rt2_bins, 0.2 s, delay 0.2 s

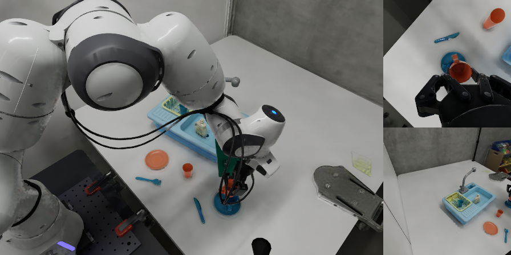R 501 -222 100, -19 9 -98, 69 72 -7, 58. Camera 98 -436 878, 47 48 -74, 72 -69 1

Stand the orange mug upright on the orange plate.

0 124 144 130 126 126 128 204
